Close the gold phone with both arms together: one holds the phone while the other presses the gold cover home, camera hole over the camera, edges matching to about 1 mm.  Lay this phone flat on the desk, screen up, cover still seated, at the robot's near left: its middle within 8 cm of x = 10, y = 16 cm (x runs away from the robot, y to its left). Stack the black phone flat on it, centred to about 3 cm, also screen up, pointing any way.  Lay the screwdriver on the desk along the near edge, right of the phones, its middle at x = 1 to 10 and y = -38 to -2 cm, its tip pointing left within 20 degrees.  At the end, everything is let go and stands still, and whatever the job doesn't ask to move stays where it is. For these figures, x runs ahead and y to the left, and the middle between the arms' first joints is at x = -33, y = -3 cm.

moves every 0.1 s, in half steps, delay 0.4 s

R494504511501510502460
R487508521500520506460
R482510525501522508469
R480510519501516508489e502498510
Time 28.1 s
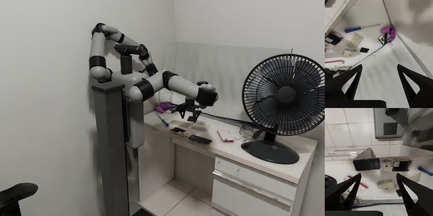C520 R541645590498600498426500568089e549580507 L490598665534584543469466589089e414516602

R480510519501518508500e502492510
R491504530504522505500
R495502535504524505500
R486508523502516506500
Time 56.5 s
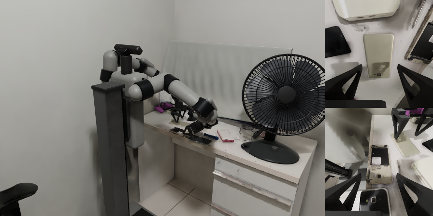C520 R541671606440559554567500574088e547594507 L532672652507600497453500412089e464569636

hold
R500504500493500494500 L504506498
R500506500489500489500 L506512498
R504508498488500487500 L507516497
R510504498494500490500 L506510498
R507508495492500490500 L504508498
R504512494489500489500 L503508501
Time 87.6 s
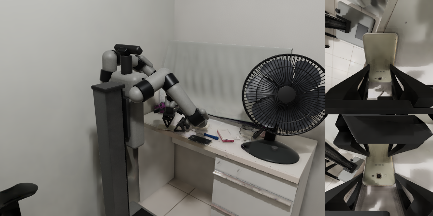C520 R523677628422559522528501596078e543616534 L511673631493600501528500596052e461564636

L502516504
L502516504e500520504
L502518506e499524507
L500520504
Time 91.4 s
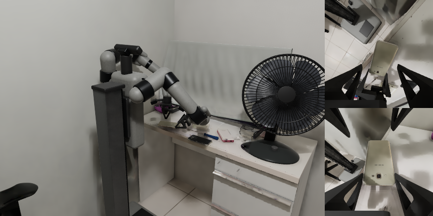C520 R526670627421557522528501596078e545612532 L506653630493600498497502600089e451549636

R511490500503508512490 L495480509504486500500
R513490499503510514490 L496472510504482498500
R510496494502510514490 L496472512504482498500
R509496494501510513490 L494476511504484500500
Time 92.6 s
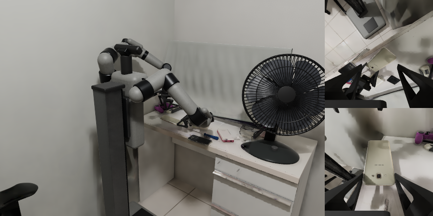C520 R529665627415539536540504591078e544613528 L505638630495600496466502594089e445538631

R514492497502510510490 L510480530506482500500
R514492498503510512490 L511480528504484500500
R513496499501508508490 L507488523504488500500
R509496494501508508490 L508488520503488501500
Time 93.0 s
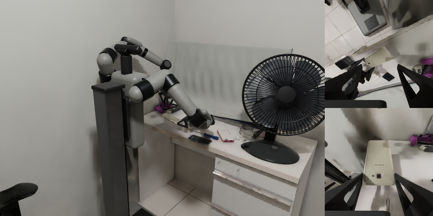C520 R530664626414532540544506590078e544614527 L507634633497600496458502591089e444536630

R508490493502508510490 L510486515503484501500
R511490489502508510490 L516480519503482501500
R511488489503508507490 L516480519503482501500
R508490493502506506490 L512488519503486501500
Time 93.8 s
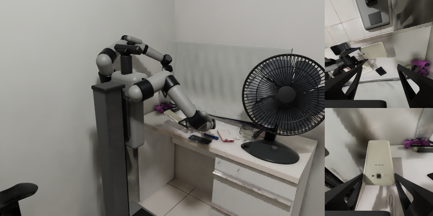C520 R532661624415521548551510586078e543615523 L513626638499600495439504579089e446533627

R512480478504514520490 L513492505484466509500
R515480479504516520490 L512492504484464509500
R515480479503516518490 L516490507486462508500
R517480478503516518490 L516490508486464508500
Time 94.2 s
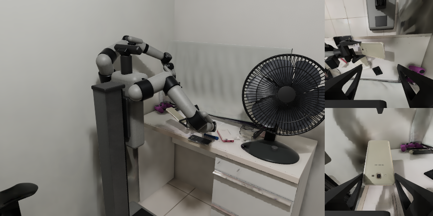C520 R534657621417509555556515581078e543614518 L517621639499599484422509562089e447534627

R517478478503514518490 L514492507484464509500
R515480479503514518490 L514490507483462507500
R515480479503514518490 L514488507483462507500
R515480479503516518490 L515486505483464507500
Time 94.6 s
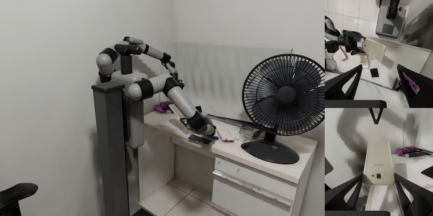C520 R535654618422497562561520577078e542613513 L520618638500596473411512543089e448536628

R517480478501516519490 L515488500483464507500
R515480479501514519490 L514490498481464508500
R513480479503514518490 L514490497481466508500
R512480482503514518490 L514488498481466508500
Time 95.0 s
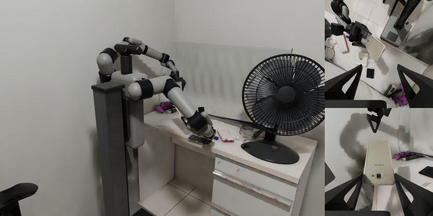C520 R538649613430484570565527571078e541610508 L524615639506592461402512513089e446537629

R511482485501514519490 L514494497482466509500
R513480488501514519490 L516494496481466508500
R510480492503514518490 L517496493481466508500
R509482494503514518490 L517496495481464508500
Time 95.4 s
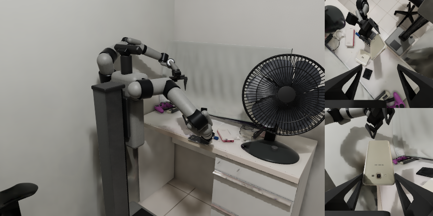C520 R540645610438475574567533567078e541607504 L528612638514587453401510490089e445536630

R507484495502514521490 L517498495476470510500
R506486498502514521490 L515500494470478512500
R506486500501514519490 L513506495465484514500
R507486501501514519490 L511510500465482514500
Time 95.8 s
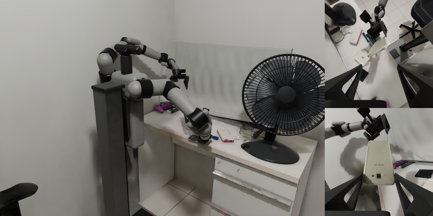C520 R541640609449465579568540562078e541605501 L532610637522581446406503465089e444537631

R508484503501514519490 L514512492463484515500
R506484504503514518490 L515510490463484515500
R504484505504514520490 L516512491465484514500
R505484507502514521490 L513512490465486514500
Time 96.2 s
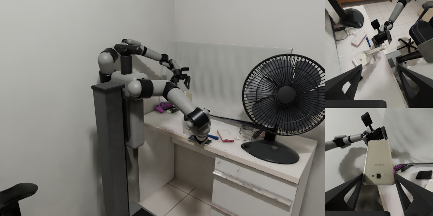C520 R542637609462457582567548557078e540604500 L536608636527570434413488451089e445540633

R503492503501508513490 L507510495478492509500
R505492502501508508490 L507510495480492508500
R506490504501510513490 L510508494476490510500
R504488505501510513490 L510510494476490510500
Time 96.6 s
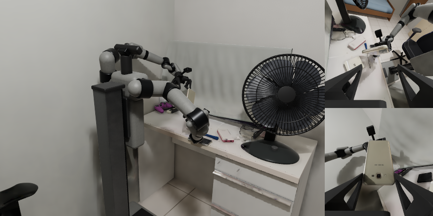C520 R543633610476451583565556552078e540604499 L539609634531555422421469447089e448546636

R503490503501508513490 L508514493478492509500
R506494504500508511490 L509508494480492508500
R502492504500508511490 L509506494480492508500
R503494503501508508490 L507506495481492508500
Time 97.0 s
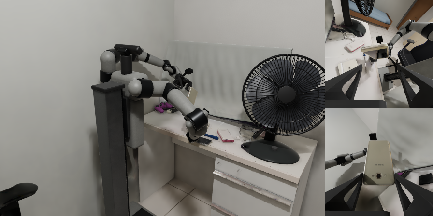C520 R543630611484448584563560549078e539604499 L541610633534545417427457447089e450550638

R503494503502506510490 L507508495481492508500
R506494504502508510490 L507508495481492508500
R502490506502508510490 L507508497483492507500
R502490506502506510490e502496506 L507508497483492507500
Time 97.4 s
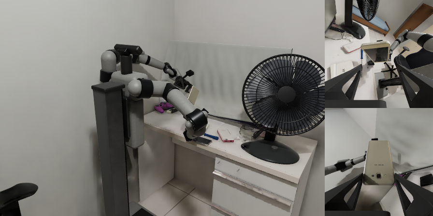C520 R543629612492446584561564547078e539605498 L543611632537535414432447449089e451553639

R503494503501504508490e505494507 L506508498487496505500
R506490504502506506490 L506508498487494505500
R509484505502508506490 L507508497483494507500
R502486506502506510490 L509508496481492508500
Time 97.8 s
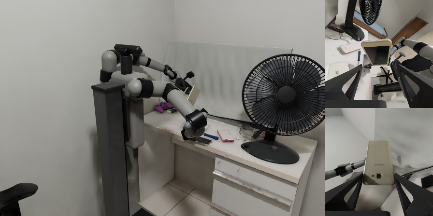C520 R543627612499445584559567545078e538606498 L545611631541527413437439452089e451556640

R502490506502506510490 L509510496481492508500
R506496504501506508490 L505508496487494505500
R503496503 L502508499495498504500
L500506500
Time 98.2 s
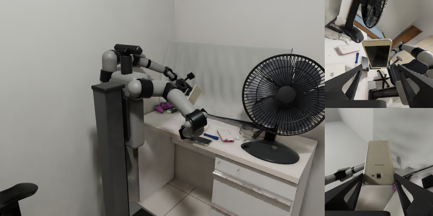C520 R544626613505445583557570543078e538606499 L546611631544520412441433455089e452559641

L500504500
hold
L500504500
hold
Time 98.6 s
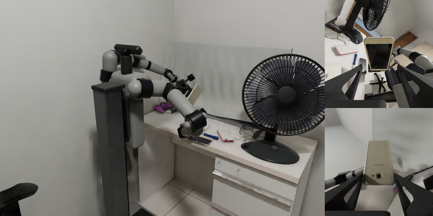C520 R544625614509444582555572543078e538606499 L547612631546515413444428458089e453561641

hold
hold
hold
hold
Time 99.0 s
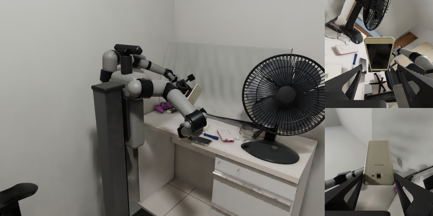C520 R544625614509444582555572542078e538606499 L547612631546515413445428458089e453561641

L508502482499498498500
L515504468
L516504461
L512502476
L511500480
L511502480
L512502478
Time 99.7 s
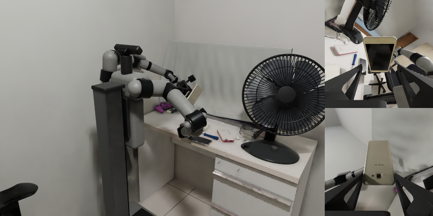C520 R544625614509444582555572542078e538606499 L549613627547515413445427458089e453561641

L511500478
L510500481
L510500481
L511500480
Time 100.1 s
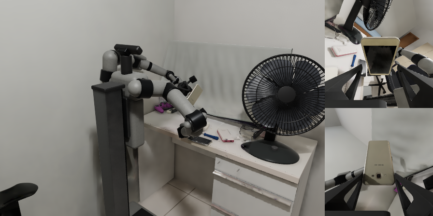C520 R544625614509444582555572542078e538606499 L550614624547515413445428458089e453561641

L509500485
L505500491
L502500495
L502498495
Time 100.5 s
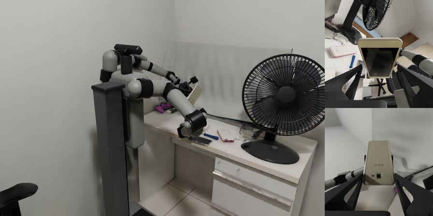C520 R544625614509444582555572542078e538606499 L552614622547515413445428458089e454562641

L503498497
hold
hold
hold
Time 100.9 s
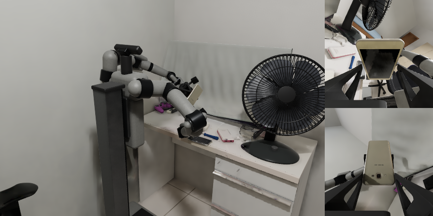C520 R544625614509444582555572542078e538606499 L552614620547515413445428458089e455562641

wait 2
L500500500500500500491
L500500500500500500491
L500500500500500500482
L499500498500500500482
L499500498500500500482
L499500498498500501491
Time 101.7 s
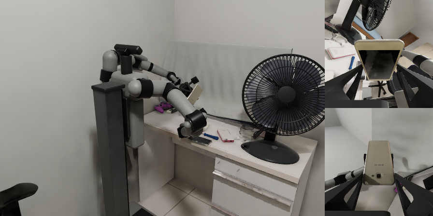C520 R544625614509444582555572542078e538606499 L553614620547515413445428458083e455562641

L498500496498500501491
L499500498500500500491
hold
hold
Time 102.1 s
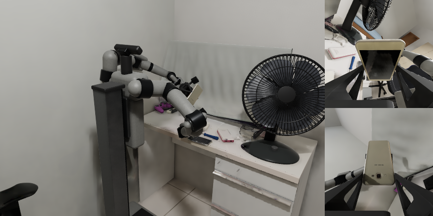C520 R544624614509444582555572542078e538606499 L553614620547515413445428458078e455562641

hold
R500502500500500500514
R500500500500500500513
R500500500500500500511
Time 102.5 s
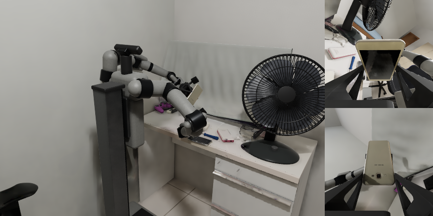C520 R544624614509444582555572542078e538606499 L553614620547515413445428458078e454562641

hold
hold
hold
hold
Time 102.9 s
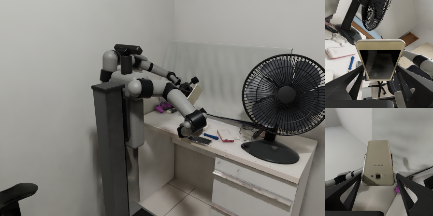C520 R544624614510444582555572543088e538606499 L553614619547515413445428458078e454562641

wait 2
R498506490 L494498511
R498514479 L489496522
R497520471 L484496530
R495520472 L483494533
R497514482 L488496522
R504510488494496491500 L488504518505502502490
R508508488488492486500 L485512517511504506490
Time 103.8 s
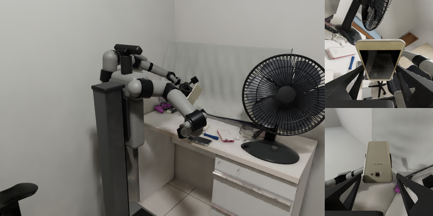C520 R544626612510444582555572542088e538606498 L552614621547514413445428458078e454562641

R510510487484488481500e524444505 L482516520515502509490
R508504493490490485500 L486508514511502506490
R506504493490490485500 L484514515512502508490
R505508491487488484500 L482518518515502509490
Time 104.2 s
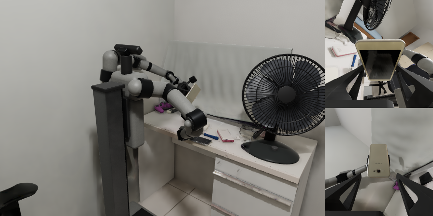C520 R544629608508446584556572541088e538603497 L550614625547516413445428457078e453561641

R508512488484488481500 L481520523516502508490
R508504493488490486500 L489514520513500505490
R506506493488490486500 L487516521514500507490
R507510491485488484500 L483518522515502509490
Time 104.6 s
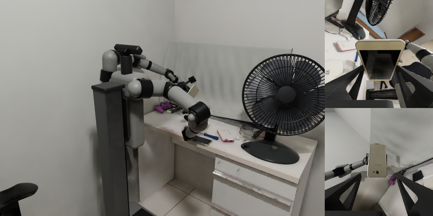C520 R547631606499453589561570537088e541595498 L547617627545525414448430452078e453560641

R511512489482488482500 L482520525517502510490
R508508493486490486500 L488514518514500507490
R508508493488490486500 L487514516514500507490
R507512491485490484500 L485516517515502509490
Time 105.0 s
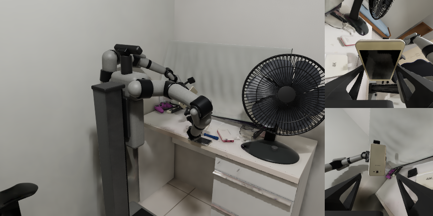C520 R548632605490462592566567535088e543589498 L544620630542534416450432447078e452558640

R511512489482490482500 L482520520517502510490
R508508493486490486500 L488514518513502505490
R509508490486490486500 L488514518513502505490
R508514488484490483500 L486518519515502509490
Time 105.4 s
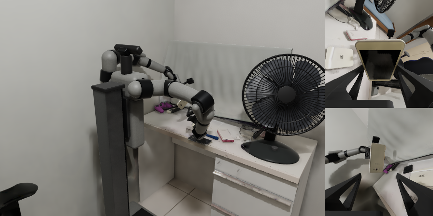C520 R550634603481471594570563533088e544583499 L542624634540544420453434441078e452557640

R513514488481488480500 L485520521517502510490
R510510492486492486500 L489514515514502507490
R509510490486492486500 L489514515514502507490
R506514489485490484500 L486518519515500509490
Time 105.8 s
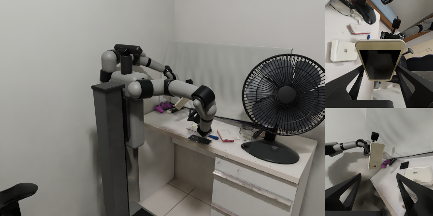C520 R552636601474483595574559531088e545578499 L539627637537552423455437436078e452556639

R512516487482488482500 L484520519516502508490
R510510492486492486500 L487514516513502505490
R509512490486492486500 L489514515514502507490
R506516489482490483500 L487516516516502508490
